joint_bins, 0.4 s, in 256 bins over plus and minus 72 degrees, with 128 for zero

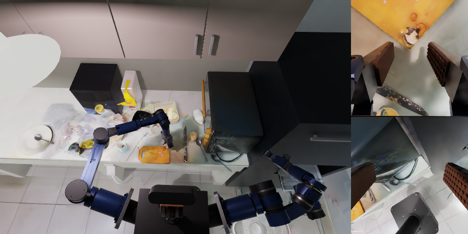R joints 99 -45 -150 -56 -146 -84, 236 -506 400, 56 -1 -83, -51 -79 -34, 75. L joints -1 81 -57 81 -75 -12, 429 67 63, 0 0 -100, 76 66 0, 42. Camera -99 -22 1343, 52 3 -86, 4 -100 -1

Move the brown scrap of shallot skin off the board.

128 128 128 128 128 128 255 129 128 128 129 129 128 144
